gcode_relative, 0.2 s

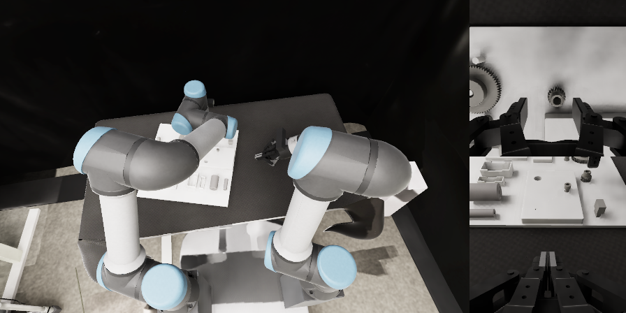R 479 -103 70, 18 77 -62, 98 -22 0, 1. L 622 127 63, 1 0 -100, -23 -97 0, 45. Camera -118 43 1085, 51 -3 -86, -10 -99 -2

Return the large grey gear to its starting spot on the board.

T1 G91 G1 X0.0 Y0.0 Z0.0 A0.0 B0.0 C0.0 S0.0
T2 G91 G1 X16.4 Y45.6 Z-4.8 A0.0 B0.3 C0.0 S45.3
